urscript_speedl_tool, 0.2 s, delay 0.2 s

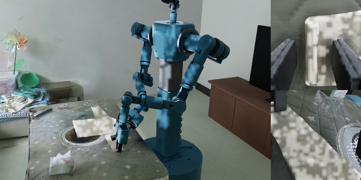R -90 809 1522, -55 31 -77, -81 -40 42, 72. L -97 859 1367, -17 98 -5, -27 0 96, 29. Base. Camera 877, 0 34 94, 100 0 0

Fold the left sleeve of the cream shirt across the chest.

speedl(in_tool([0.000, 0.000, 0.000, 0.00, 0.00, 0.00]), a=5) # right
rq_move(0) # right
speedl(in_tool([0.000, 0.002, 0.004, -0.01, 0.00, 0.00]), a=5) # left
rq_move(168) # left
set_base([0.000, 0.000, 0.00])
